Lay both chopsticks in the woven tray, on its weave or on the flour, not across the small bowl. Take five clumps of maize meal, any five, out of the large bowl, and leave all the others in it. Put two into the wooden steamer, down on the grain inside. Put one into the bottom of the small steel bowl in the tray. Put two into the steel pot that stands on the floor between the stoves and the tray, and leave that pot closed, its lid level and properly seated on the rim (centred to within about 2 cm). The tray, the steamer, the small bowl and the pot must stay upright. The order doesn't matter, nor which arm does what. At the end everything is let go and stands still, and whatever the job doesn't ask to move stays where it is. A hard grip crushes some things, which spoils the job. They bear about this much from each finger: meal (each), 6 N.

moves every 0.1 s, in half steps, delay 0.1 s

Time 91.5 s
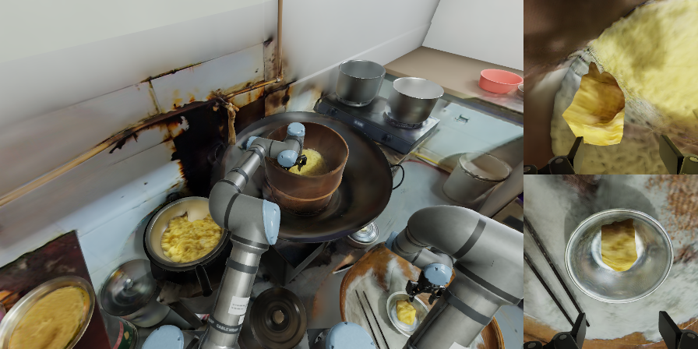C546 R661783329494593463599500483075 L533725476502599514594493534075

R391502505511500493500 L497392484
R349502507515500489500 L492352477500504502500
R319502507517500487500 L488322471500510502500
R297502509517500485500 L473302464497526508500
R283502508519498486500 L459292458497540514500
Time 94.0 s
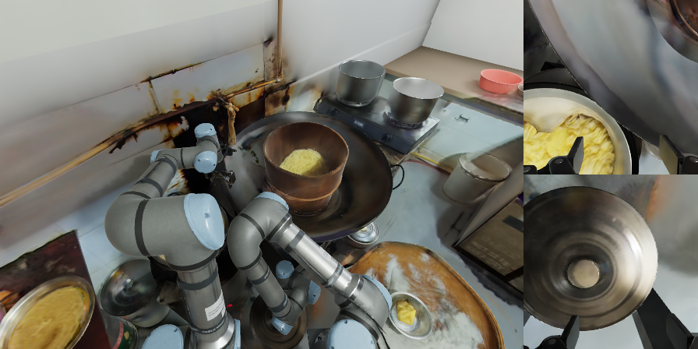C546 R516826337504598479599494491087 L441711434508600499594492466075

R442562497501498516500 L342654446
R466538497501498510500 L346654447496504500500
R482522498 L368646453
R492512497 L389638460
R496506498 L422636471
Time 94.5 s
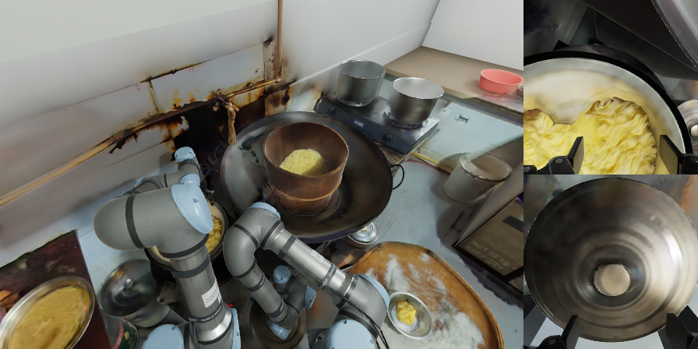C546 R511832337498598480600500492087 L421731428508600498593492464075

R498504498 L450636480
L471622486
L485606491
L493576491
L495550494
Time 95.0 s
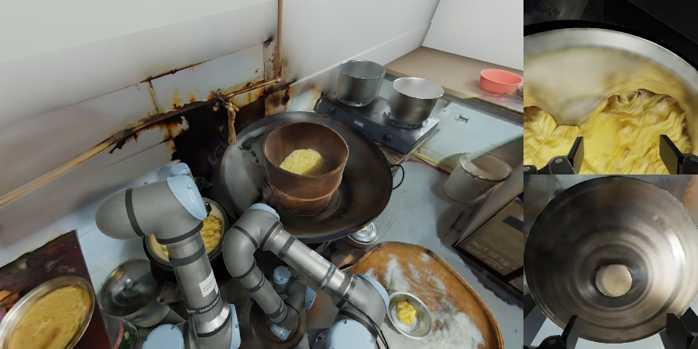C546 R511832337498598480600500492087 L415748426508600498593492464075

L497530494
L498518496
L498512496
L498508496
L498506496
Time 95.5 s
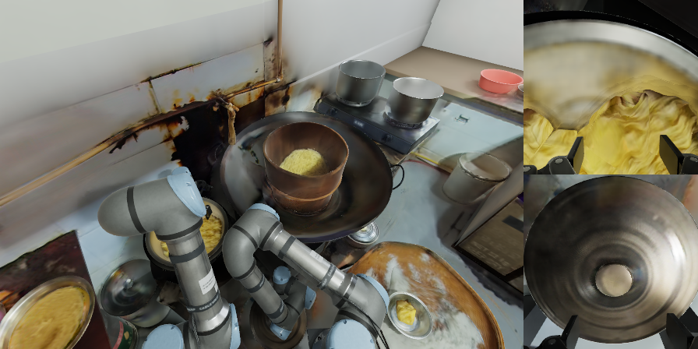C546 R511832337498598480600500492087 L415751426508600498593492464075

L498504496
hold
hold
hold
hold
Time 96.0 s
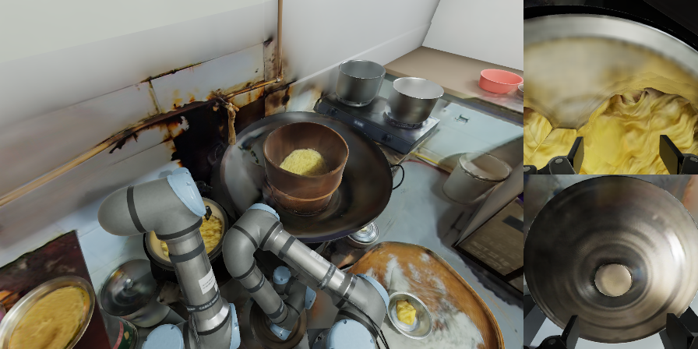C546 R511832337498598480600500492087 L414752425508600497593492464075

hold
R498514500 L502510500500502500500
R498528500 L502524498500504500500
R496558498 L502538498500506500500
R494584496 L502548496500506500500
R495598494 L500544496
R493604493 L500540498
R495594494 L500534498
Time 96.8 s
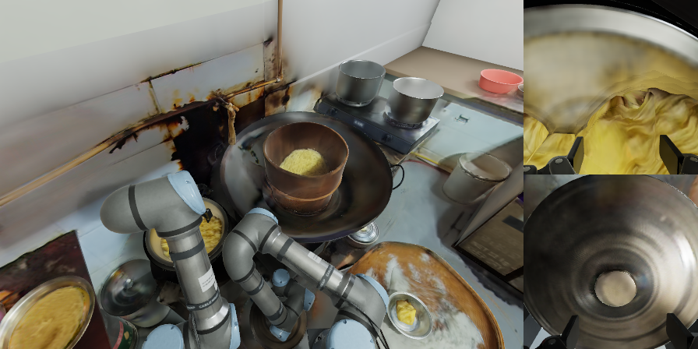C546 R510844336498598480600500492087 L414758425508600497592492462075

R497580494 L500530500
R499566494 L500522500
R498556496 L500514500
R500548496 L500508500
R500546498 L500506500
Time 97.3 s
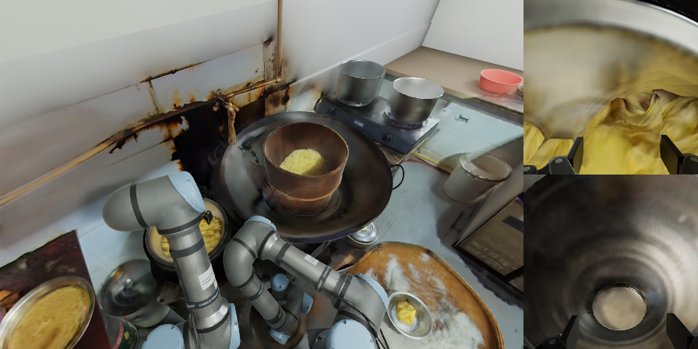C546 R509853336498598480600500492087 L414761425508600497592492461076

R500534498
R500524496
R500514496
R502508496
R502506496498500500460
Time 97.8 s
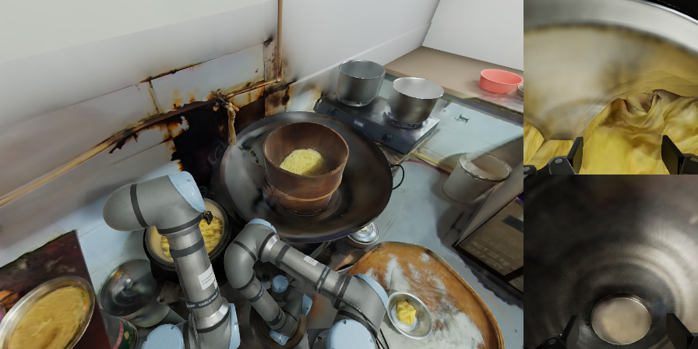C546 R509857336498598480600500492087 L414761425508600497592492461076

R502504498498500500460
R502504498500500500460
R502502498
R500500500500500500467
R500500500500500500483
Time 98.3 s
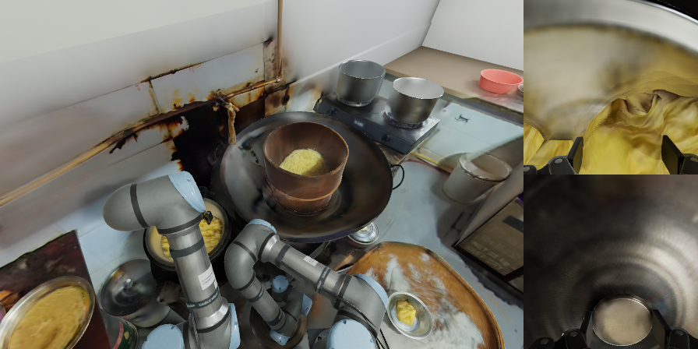C546 R509857336498598479600500492062 L414761425508600497592492461076

R500500500500500500483
R500500500500500500483
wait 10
L496498502
L492496505
L487496507
L483496511
L481496512
L479496512
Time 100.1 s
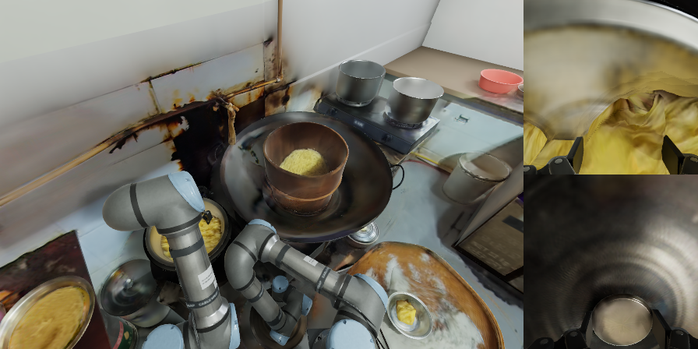C546 R509857336498598479600500492063 L413761426508600497592492461076

L479496512
L481496512
L483496511
L487496509
L492498505
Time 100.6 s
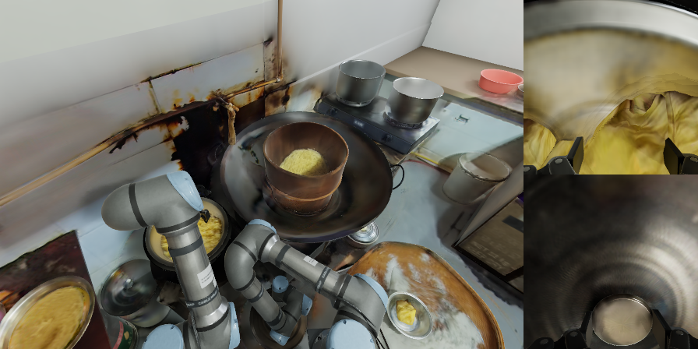C546 R509857336498598479600500492063 L410761427508600497592491461076

L494500503
L496504502
L498506502
L498504502
L498502502
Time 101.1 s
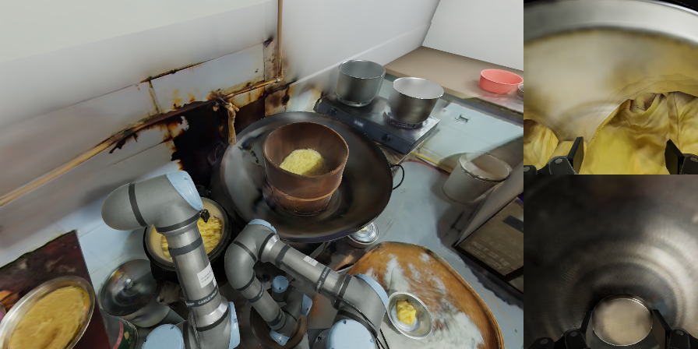C546 R509857336498598479600500492063 L410762428508600497592491461076

hold
hold
L498498502
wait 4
L504506498
L506512497
L511518493
L515522491
L517518489
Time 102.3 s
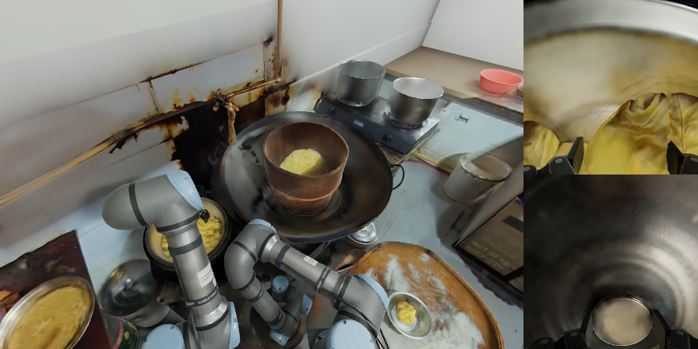C546 R509857336498598479600500492063 L410763428508600497592492461076

L515512491
L513506493
L510504495
L508502497
L506502499
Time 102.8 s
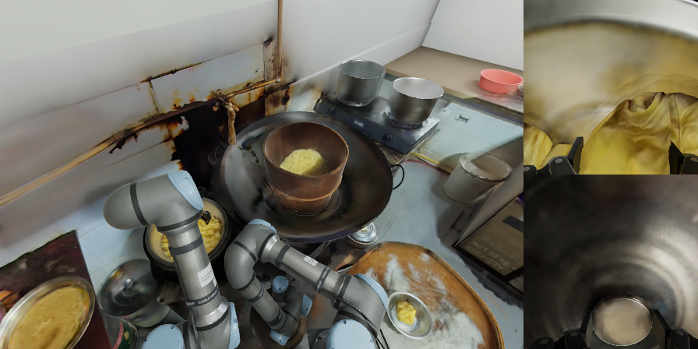C546 R509857336498598479600500492063 L411764427508600497592492461076

L506500499
L504500498
hold
hold
hold
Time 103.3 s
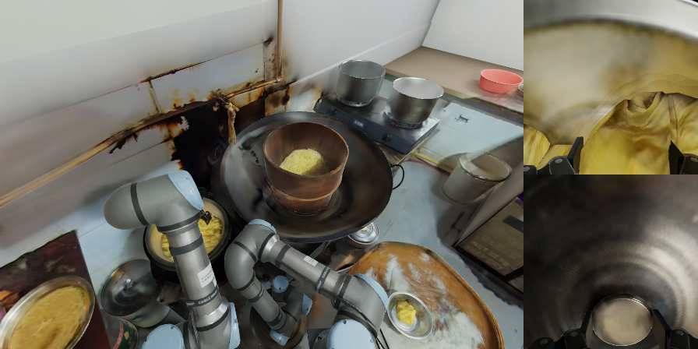C546 R509857336498598479600500492063 L412765426508600497592492461076

hold
L500498502500502498505
L500498502500502500505
hold
L498500502
L498500500500500500494
L498500500500500500494
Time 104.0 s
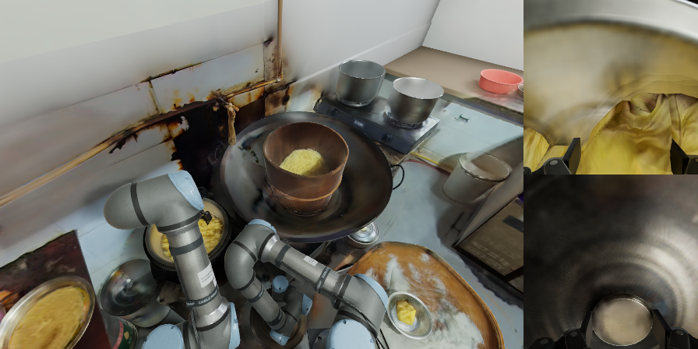C546 R509857336498598479600500492063 L412764427508600497591491460081

L498500500500500500494
hold
hold
hold
L500500500500498500505
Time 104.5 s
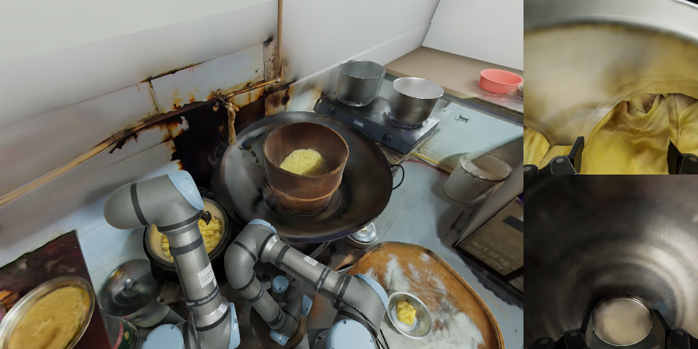C546 R509857336498598479600500492063 L412764427508600497591491460074

L500500500500500500505
hold
hold
L500502500500500500495
L500502500500500500495
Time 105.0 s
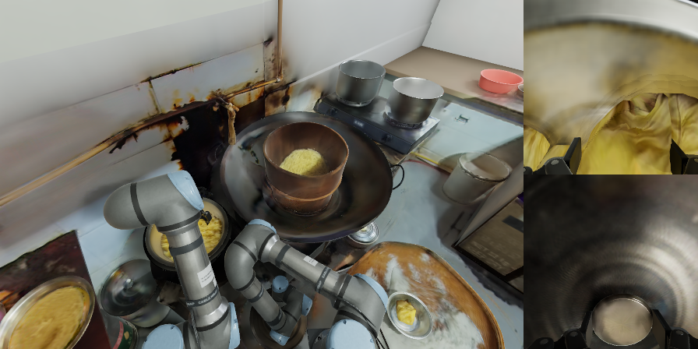C546 R509857336498598479600500492063 L412764427508600497591491461080

L500502500500500500495
hold
hold
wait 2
L502500498500500500505
L502500500500500500505
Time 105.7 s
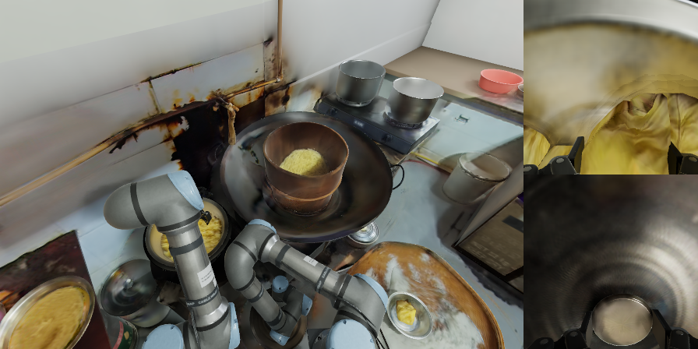C546 R509857336498598479600500492063 L412764427508600497591491461074

hold
hold
L500500498500500500495
L500500498500500500495
L500500498500500500495
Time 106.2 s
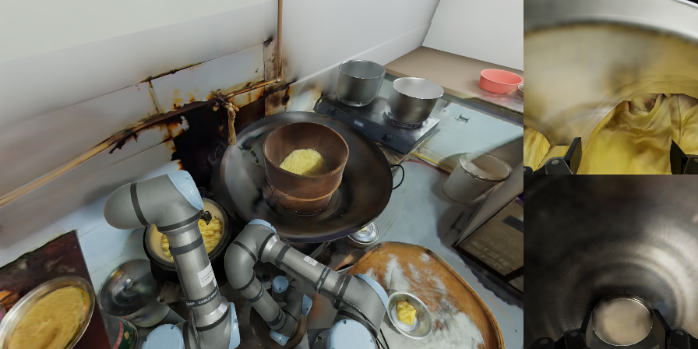C546 R509857336498598479600500492063 L412764427508600497592491461079

hold
hold
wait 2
L500498502500500500505
L500498502500500500505
hold
